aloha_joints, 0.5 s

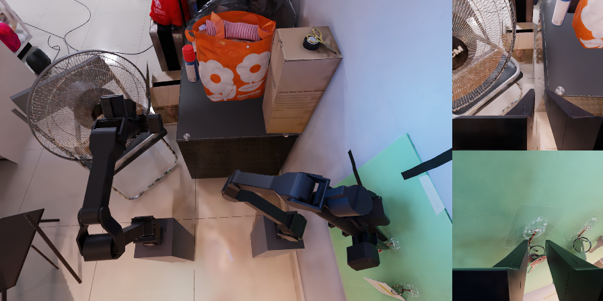R joints -119 25 61 -55 1 -20, -85 -397 341, -47 -82 -33, -87 37 32, 16. L joints 1 71 73 -45 0 0, 353 255 271, 73 1 -68, 1 -100 1, 10. Camera -123 -31 911, 47 -1 -88, -5 -100 -1
[0.017, 1.246, 1.279, -0.787, 0.005, -0.001, 0.12, -2.069, 0.433, 1.057, -0.961, 0.017, -0.344, 0.19]

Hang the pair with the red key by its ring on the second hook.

[0.017, 1.246, 1.279, -0.787, 0.005, -0.001, 0.13, -2.098, 0.429, 1.043, -0.952, -0.025, -0.358, 0.15]
